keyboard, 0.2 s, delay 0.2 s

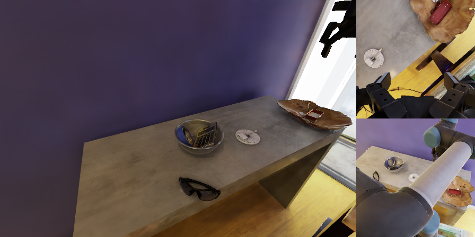R 546 101 538, 0 100 -3, 96 -1 -28, 85. Camera 452, -1 54 84, 100 2 0

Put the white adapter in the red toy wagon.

> a41 f33 e8
